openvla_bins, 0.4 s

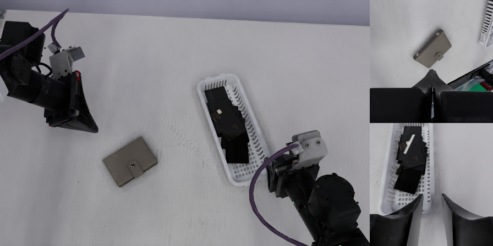R 194 77 706, -25 -67 70, 96 -24 11, 33. L -194 5 690, 51 24 82, 86 -21 -47, 0. Camera 752, 0 -38 -92

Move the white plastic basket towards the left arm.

127 128 140 127 127 127 100 128 128 128 128 128 128 0
